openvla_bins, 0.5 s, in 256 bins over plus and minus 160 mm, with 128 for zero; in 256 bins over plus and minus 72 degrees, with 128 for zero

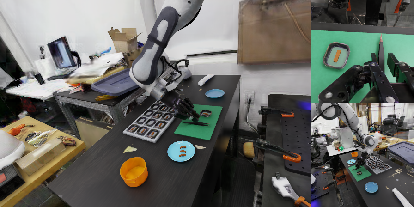R 174 61 690, 78 62 -6, -45 50 -74, 23. Camera 450, -22 -86 -47

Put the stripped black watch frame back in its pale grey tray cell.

145 110 149 115 52 135 190
